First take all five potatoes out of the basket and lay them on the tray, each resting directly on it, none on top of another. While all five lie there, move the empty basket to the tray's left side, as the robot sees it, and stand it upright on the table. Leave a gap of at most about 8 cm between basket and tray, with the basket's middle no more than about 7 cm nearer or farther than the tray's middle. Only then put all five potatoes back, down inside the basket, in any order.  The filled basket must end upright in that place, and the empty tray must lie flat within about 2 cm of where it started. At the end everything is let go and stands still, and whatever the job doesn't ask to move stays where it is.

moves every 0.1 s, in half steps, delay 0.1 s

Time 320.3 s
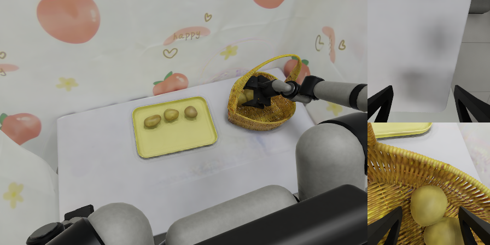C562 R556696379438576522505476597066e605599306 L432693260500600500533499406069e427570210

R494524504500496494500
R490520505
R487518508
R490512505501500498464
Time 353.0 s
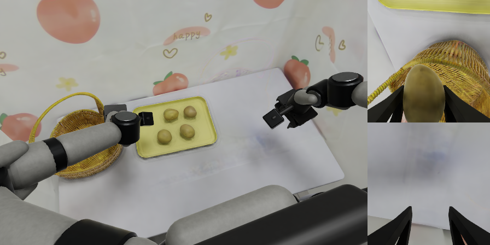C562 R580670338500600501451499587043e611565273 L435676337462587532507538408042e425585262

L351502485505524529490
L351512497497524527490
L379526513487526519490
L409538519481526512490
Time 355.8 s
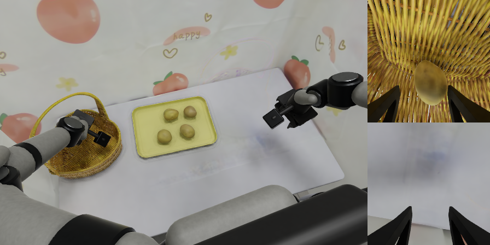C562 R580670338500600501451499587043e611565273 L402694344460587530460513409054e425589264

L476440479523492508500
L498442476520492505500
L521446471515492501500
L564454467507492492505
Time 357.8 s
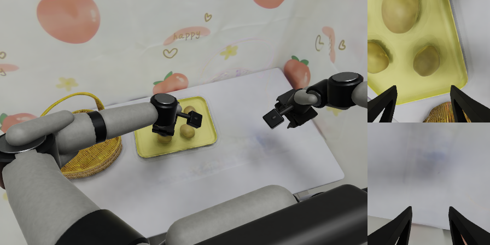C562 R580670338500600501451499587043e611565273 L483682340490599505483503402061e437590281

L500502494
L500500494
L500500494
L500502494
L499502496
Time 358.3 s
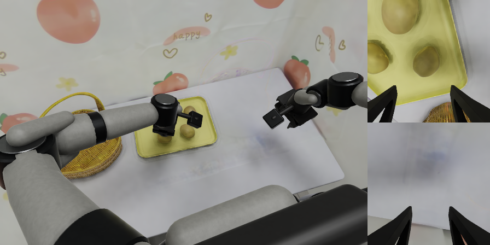C562 R580670338500600501451499587043e611565273 L483682340490599505483503402061e437591281

hold
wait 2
L494522500500504500500
L485546499498508499500
L477558507496518499500
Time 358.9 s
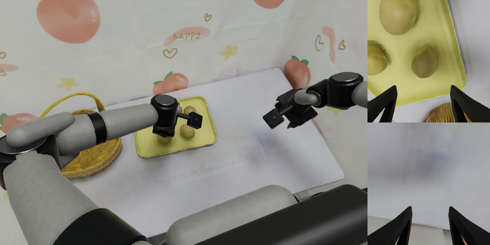C562 R580670338500600501451499587043e611565273 L483685339491600504481502402061e436592280

L473558512497526497500
L486554510501520496500
L497556501503512497500
L508548494501508498500
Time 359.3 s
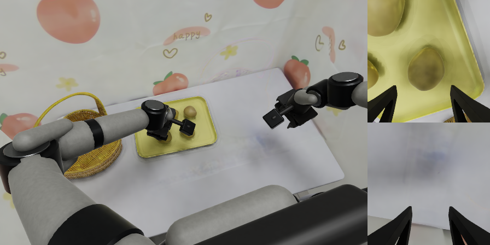C562 R580670338500600501451499587043e611565273 L479698340493600504469502405061e436598280

L511534498501506498500
L511522504503506499500
L505520504
L504522501
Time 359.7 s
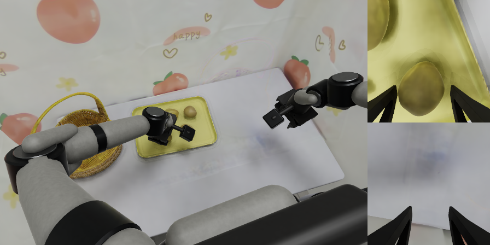C562 R580670338500600501451499587043e611565273 L480702340494600504468502405061e436601281

L503520503
L504512506503504499469
L505506504503504499469
L503502503503502499481
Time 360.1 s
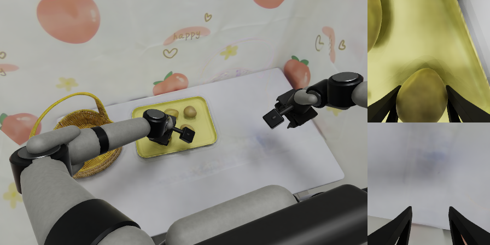C562 R580670338500600501451499587043e611565273 L480704340494600505467502406048e436603281

L503502503502502501482
L503502503502502501482
L503502503503502499482
L503502503
L503502503
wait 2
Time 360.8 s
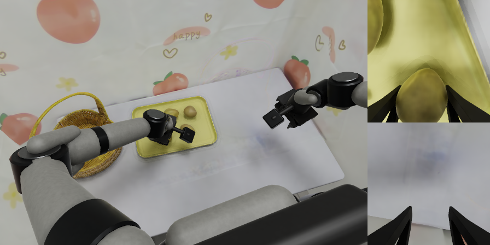C562 R580670338500600501451499587043e611565273 L480704340495600505467503406048e436602280

L500488500
L498472499
L487454494503496503490
L468442495507490504490
L434432488510482508490
L411426482513476511490
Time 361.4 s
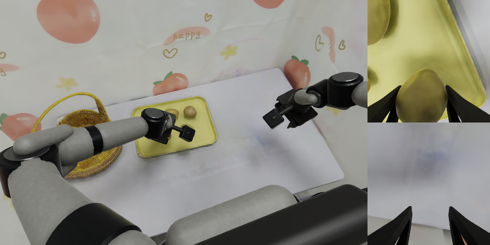C562 R580670338500600501451499587043e611565273 L474693338491599511472508404048e432594274

L386422480517470512490
L376424479519468513490
L364434476518466515490
L364444476518468515490
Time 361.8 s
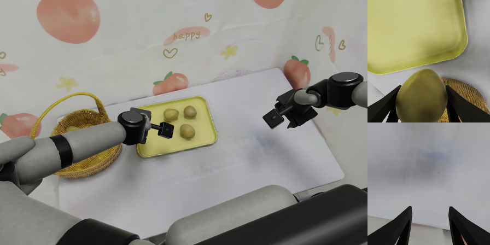C562 R580670338500600501451499587043e611565273 L453681334481596519488517402048e426585264

L363458480516468514490
L359470479514468515490
L359492481507472515490
L352506483502474513490
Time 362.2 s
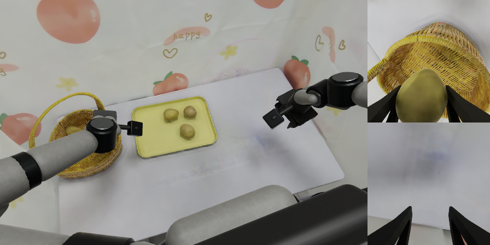C562 R580670338500600501451499587043e611565273 L423676330465591522507526404048e422581254

L370530485492480512490
L393550484484486509490
L427564490478494507490
L453574494475498504490
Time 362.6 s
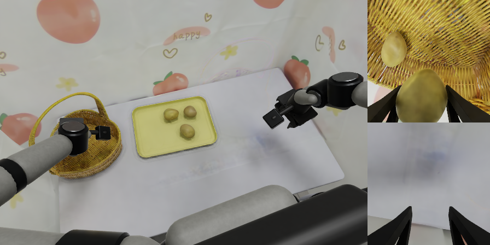C562 R580670338500600501451499587043e611565273 L402685326457590510514517403048e422585254

L475568498478500501490
L486554504485502499490
L492538504492502499490e501536515
L492528506496500501490e499530510
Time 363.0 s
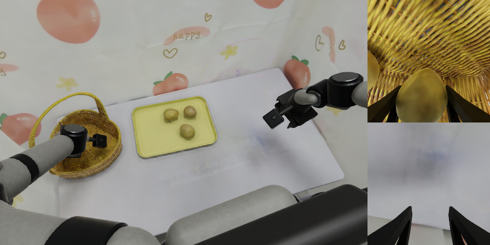C562 R580670338500600501451499587043e611565273 L398698326456590500512506401048e422592260

L496522501
L494520498
L498506506498498499514
L499498508500498500514
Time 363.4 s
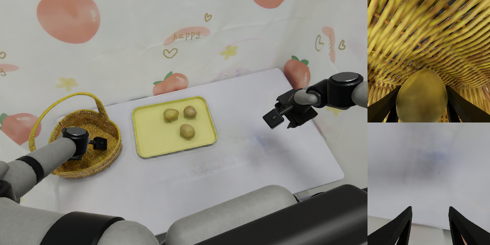C562 R580670338500600501451499587043e611565273 L397702325455590498513504401054e422596261

L502498507501500498512
L502496505
L501496504
L499494504
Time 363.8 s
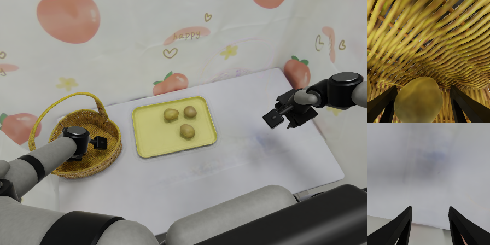C562 R580670338500600501451499587043e611565273 L397702325456590498513504401060e423596262

L499496504
hold
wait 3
L506486500
L511472499502498501500
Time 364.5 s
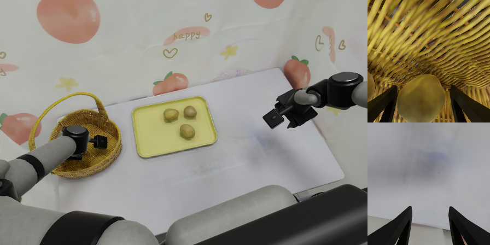C562 R580670338500600501451499587043e611565273 L398701326457590498513504401060e422595261

L515452501510494501500
L510442497516488501500
L511432491523480501500
L515424493530476500500
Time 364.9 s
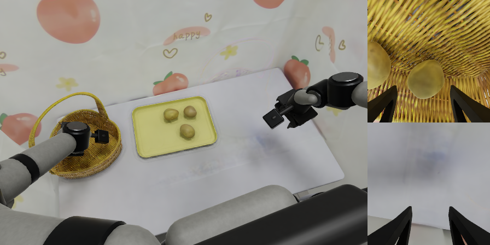C562 R580670338500600501451499587043e611565273 L401690327456590504520514403060e421590257

L542432500528480497500
L560442504525482496500
L599458519517488493500
L626472528510492489500
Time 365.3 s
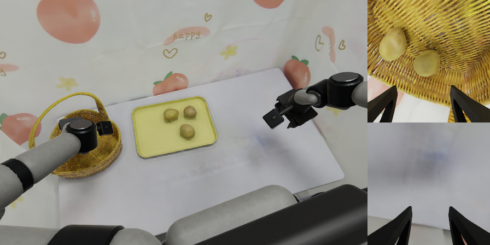C562 R580670338500600501451499587043e611565273 L416678327458590513535529411060e421587256

L642490543503500484500
L646500550500504483500
L641512553491502482500
L642518555488504479500
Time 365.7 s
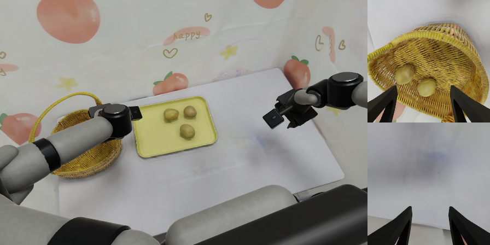C562 R580670338500600501451499587043e611565273 L440677337468594513536525410060e426590267

L632520565488504481500
L630524564486504480500
L630526566486504480500
L633526569486506480500
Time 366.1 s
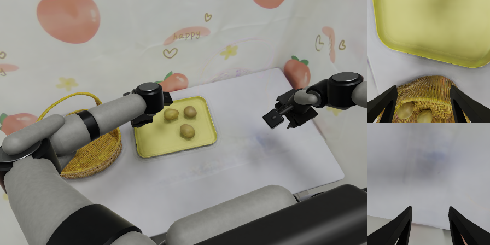C562 R580670338500600501451499587043e611565273 L464681351480598505537513408060e438597283

L623522561489506483500
L613514554490506486500
L584506538494504492500
L561498525
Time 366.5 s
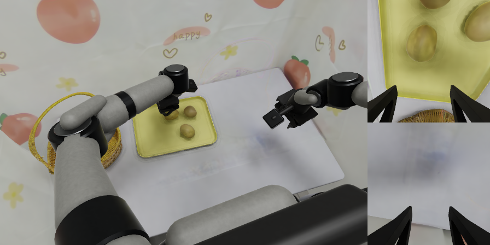C562 R580670338500600501451499587043e611565273 L485683362490599499536502407060e452601294

L533498509
L509500503
hold
hold
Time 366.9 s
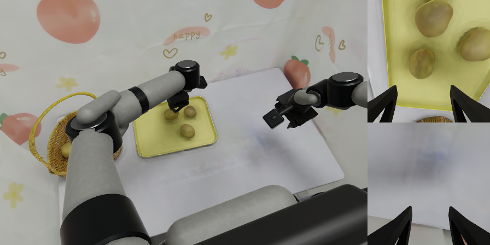C562 R580670338500600501451499587043e611565273 L489683363490600499535502406060e457602296

L496502501
L496502501
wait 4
L492520497498506499500
L486540497498512499500
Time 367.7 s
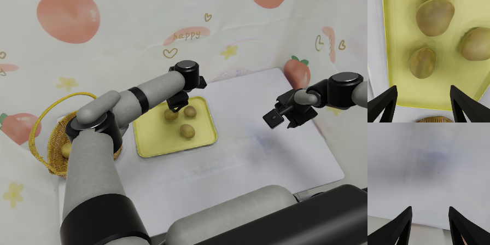C562 R580670338500600501451499587043e611565273 L489684363490600499534502406060e456602296

L477548499497522497500
L466548501497528497500
L477552500500522500500
L496560499504514501500
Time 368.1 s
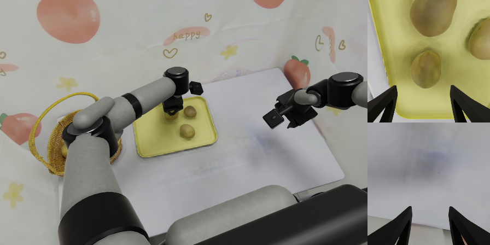C562 R580670338500600501451499587043e611565273 L484694364492600499519501402060e455607294

L513554494503510499500
L518538496503508499500
L513524500503506499500
L508520501502506501500
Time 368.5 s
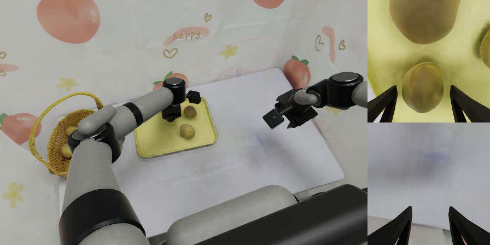C562 R580670338500600501451499587043e611565273 L485701364493600501516502401060e455611294

L504520499
L506520500
L506514500503504499469
L506506500503504499469
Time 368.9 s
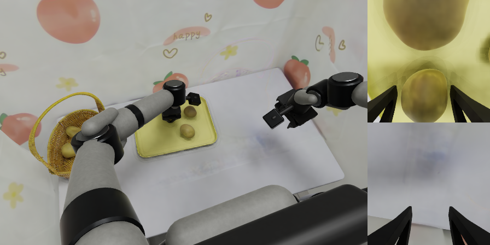C562 R580670338500600501451499587043e611565273 L485704364493600501515502401048e456612294

L506502500502502501482
L508500501500502500485
L504500499500502500485
L506500500502504501485
L504500499
hold
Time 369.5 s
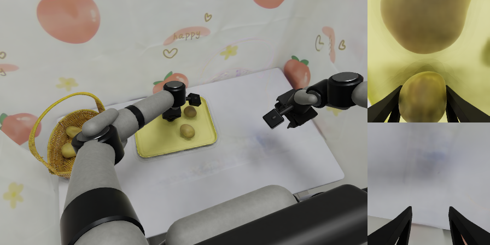C562 R580670338500600501451499587043e611565273 L486704364492600501515503401046e456612294

hold
hold
L501484498
L499468497501500498490
L479448487503496497490
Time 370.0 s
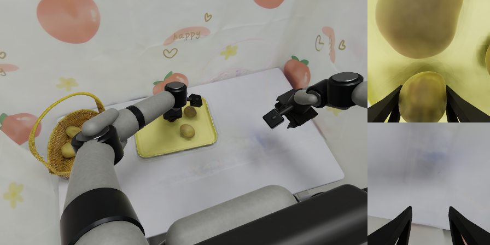C562 R580670338500600501451499587043e611565273 L488702363494600503511503401046e453611293

L448438478506490500490
L411434459511486499490
L389432443513486498490
L368436429515482499490
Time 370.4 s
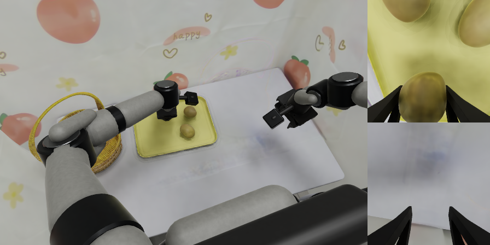C562 R580670338500600501451499587043e611565273 L478689355498600509515509402046e440603283

L358438428517480500490
L361446425516480497490
L358450428518480498490
L362470435518480498490
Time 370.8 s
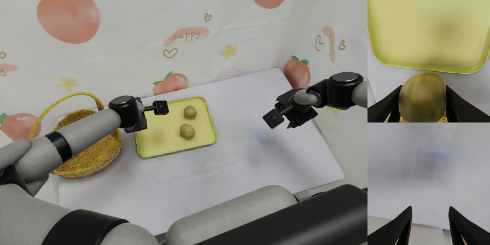C562 R580670338500600501451499587043e611565273 L453680339498598520526520406046e423593262

L367486444518480498490
L383514464513480500490
L399536480506482500490
L420554517504484501490
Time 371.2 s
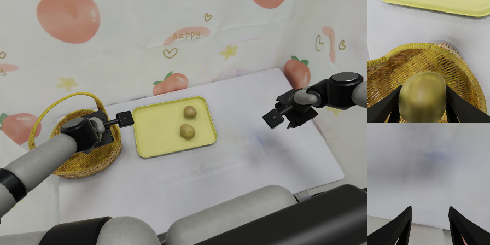C562 R580670338500600501451499587043e611565273 L431682332495595530536529411046e417590247

L429566539501484503490
L453566543499488502490
L482558540500494500490
L491544531
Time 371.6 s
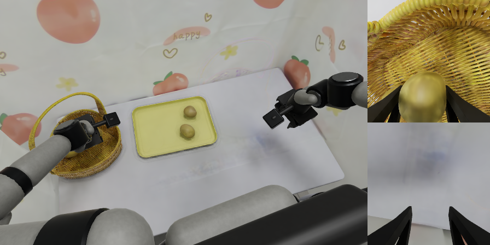C562 R580670338500600501451499587043e611565273 L420695338491596528543529415046e418598252

L488534523
L491524514499498502490
L492518512
L494506511502498501514e499516502
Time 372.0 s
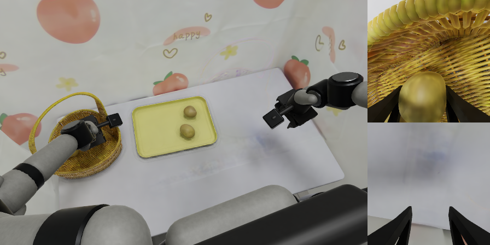C562 R580670338500600501451499587043e611565273 L420701341491596528543529415046e419604256

L491498507502498501514
L493496502500498500512
L494496500
L494496500
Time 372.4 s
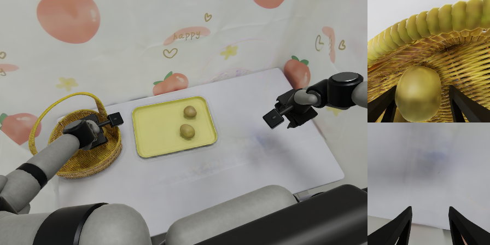C562 R580670338500600501451499587043e611565273 L420701342491595529543530415058e419605256

L494496500
L494498500
L494498498
L496500499
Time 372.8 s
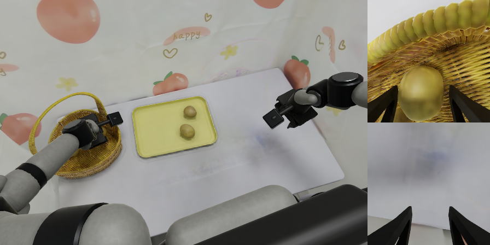C562 R580670338500600501451499587043e611565273 L419701342491595529544530415058e419605256

hold
hold
hold
L501486496
L503472491
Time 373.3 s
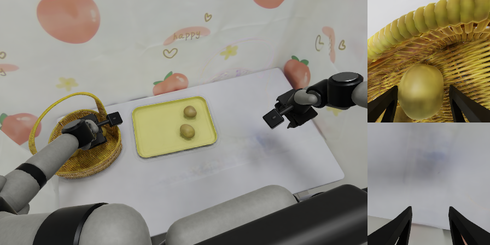C562 R580670338500600501451499587043e611565273 L419701342491595529544530415058e418604255

L508458482500502500500
L510446478
L522438465503504499500
L531430458503508499500
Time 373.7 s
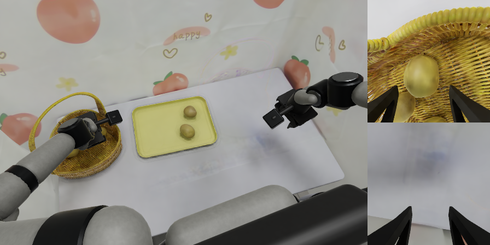C562 R580670338500600501451499587043e611565273 L423691338492595530542531414058e417597251

L546428465501508498500
L557430475500508500500
L585448500496510499505
L603466514492510497505
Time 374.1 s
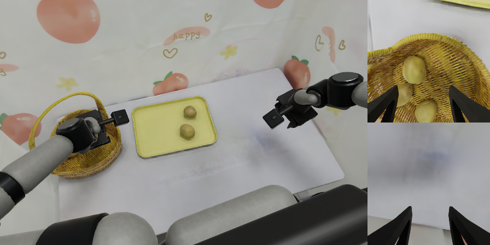C562 R580670338500600501451499587043e611565273 L436676334493595530536530412060e418590250

L620486537490512499506
L644498550486514497500
L646510561486512497500
L633518563487510500500
